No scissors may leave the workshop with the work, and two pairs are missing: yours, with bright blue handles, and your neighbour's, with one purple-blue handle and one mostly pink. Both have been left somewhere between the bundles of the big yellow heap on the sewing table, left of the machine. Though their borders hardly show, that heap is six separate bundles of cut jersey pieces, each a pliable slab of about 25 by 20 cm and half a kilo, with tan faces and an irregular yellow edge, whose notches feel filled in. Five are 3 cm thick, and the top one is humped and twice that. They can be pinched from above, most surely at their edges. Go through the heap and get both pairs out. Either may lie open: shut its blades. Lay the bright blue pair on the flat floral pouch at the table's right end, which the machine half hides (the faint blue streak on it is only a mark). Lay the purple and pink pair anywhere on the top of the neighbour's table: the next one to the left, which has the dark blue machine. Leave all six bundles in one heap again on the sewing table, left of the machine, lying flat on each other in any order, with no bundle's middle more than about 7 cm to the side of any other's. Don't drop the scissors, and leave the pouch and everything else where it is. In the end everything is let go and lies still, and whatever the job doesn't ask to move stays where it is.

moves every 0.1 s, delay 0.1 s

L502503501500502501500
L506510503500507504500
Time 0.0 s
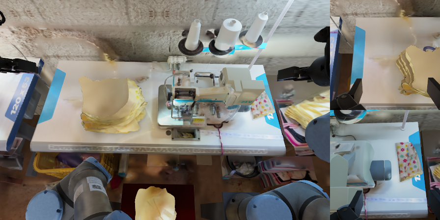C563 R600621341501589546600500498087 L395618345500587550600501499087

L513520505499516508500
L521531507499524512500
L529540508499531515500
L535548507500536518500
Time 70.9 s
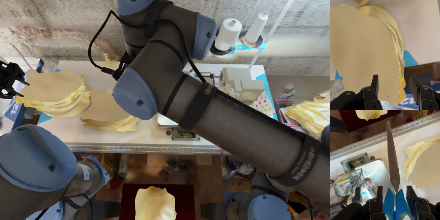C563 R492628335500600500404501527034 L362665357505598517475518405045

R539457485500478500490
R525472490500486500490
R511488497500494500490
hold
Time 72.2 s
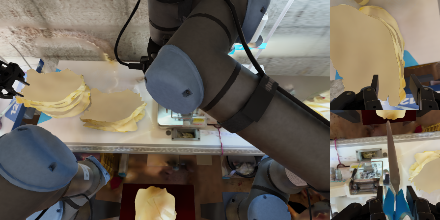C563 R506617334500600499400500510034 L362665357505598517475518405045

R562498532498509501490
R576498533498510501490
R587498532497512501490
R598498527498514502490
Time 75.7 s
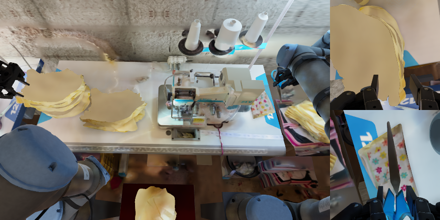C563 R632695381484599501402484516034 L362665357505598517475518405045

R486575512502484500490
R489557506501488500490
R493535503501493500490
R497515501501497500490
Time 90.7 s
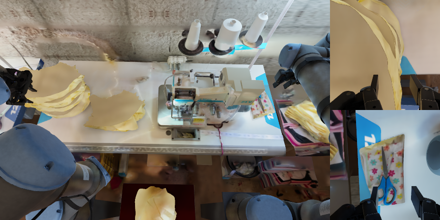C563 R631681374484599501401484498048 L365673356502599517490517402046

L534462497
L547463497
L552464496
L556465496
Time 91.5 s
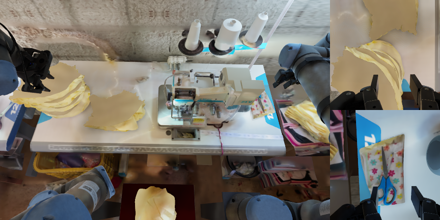C563 R631681374484599501401484498048 L398649354502599517489517402046

L557465496
L556465496
L556465495
L556465495
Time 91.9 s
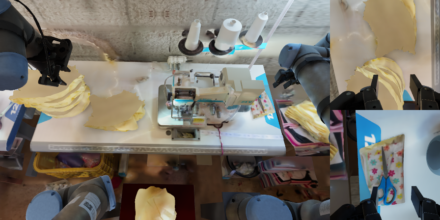C563 R631681374484599501401484498048 L421634352502598518489518402046

L556465496
L536478498
L515491499
hold
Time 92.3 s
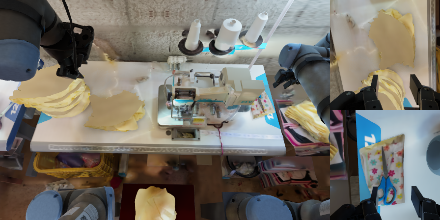C563 R631681374484599501401484498048 L436626351502598518489518402046

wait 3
L499505502500501500500
L499517506
L499536511
L499556514
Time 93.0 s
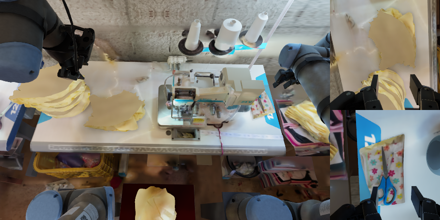C563 R631681374484599501401484498048 L435631353502598518488518402046

L499572512
L500584508
L500591501
L501595493
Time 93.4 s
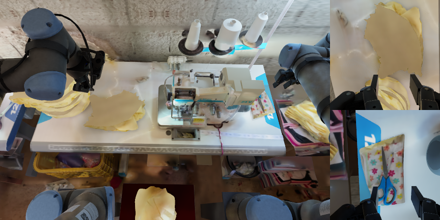C563 R631681374484599501401484498048 L435660356502598518488518402046

L502594483500501500500
L503589475
L504580469
L504569466
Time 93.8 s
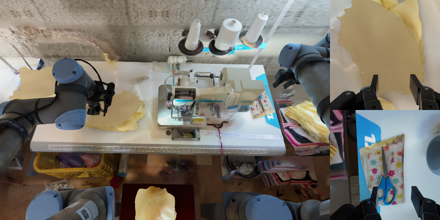C563 R631681374484599501401484498048 L436693348502598518487518402046

L504556467499501500500
L503541472
L502524483
L501510492
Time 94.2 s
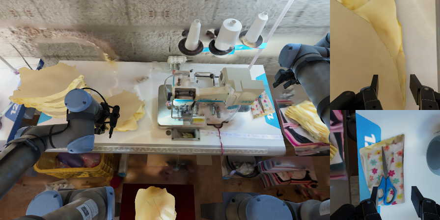C563 R631681374484599501401484498048 L437709338502599517487517402046

L500502498
L500500500
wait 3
L501504500
L501508500
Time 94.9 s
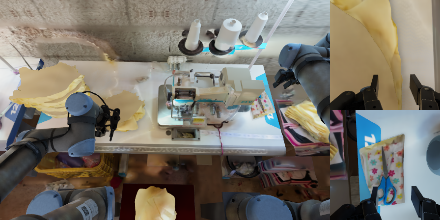C563 R631681374484599501401484498048 L437710337502599517486517402046

L501510500
L500509500
L500507500
L500506500500500500460
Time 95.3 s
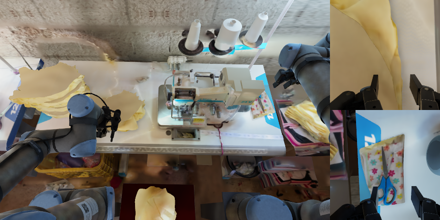C563 R631681374484599501401484498048 L437713338502599517486517402046

L500504499500500500460
L500502499500500500460
L500501500500500500469
L500500500500500500484
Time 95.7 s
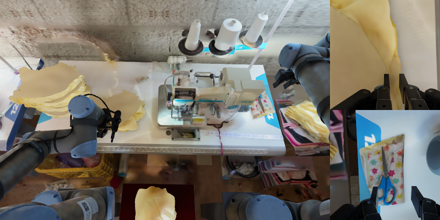C563 R631681374484599501401484498048 L437714338502599517486517402010

L500500500500500500490
L500489502500500500490
L500480504500500500490
L500481504
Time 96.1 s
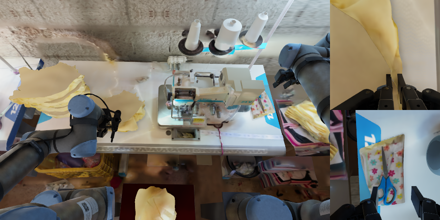C563 R631681374484599501401484498048 L437711338502599517486517402010

L500492502
hold
hold
hold
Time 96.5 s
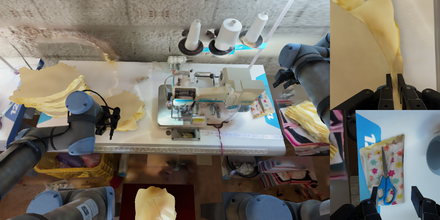C563 R631681374484599501401484498048 L437709338502599517486517402010

L501486505
L502472510
L504454522
L505447529
L506445540501501500490
